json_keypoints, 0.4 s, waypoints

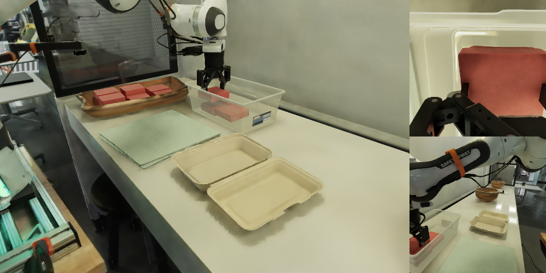R 736 82 69, -4 3 -100, 99 -10 -4, 78. Camera 25 -689 409, 58 68 -45, 75 -66 -5
{"arm": {"points": [740.0, 78.5, 188.7, 686.7, 86.5, 70.7, 784.4, 76.6, 66.9]}}

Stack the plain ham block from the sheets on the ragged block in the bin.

{"arm": {"points": [739.0, 78.4, 171.6, 709.1, 80.7, 51.8, 767.5, 75.0, 51.4]}}
